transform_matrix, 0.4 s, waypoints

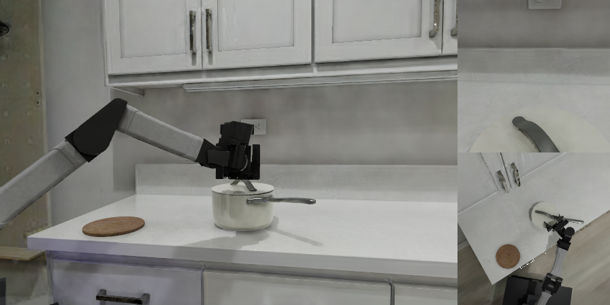R 644 14 161, 66 74 -11, 75 -67 -2, 74. Camera 87 -686 283, 60 80 -5, 80 -60 -1
matrix: 0.085 0.746 0.660 0.644 0.065 -0.665 0.744 0.014 0.994 -0.020 -0.105 0.161; gripper: 0.074

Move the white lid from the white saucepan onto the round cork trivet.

matrix: 0.087 0.730 0.677 0.695 0.055 -0.682 0.729 0.058 0.995 -0.026 -0.099 0.128
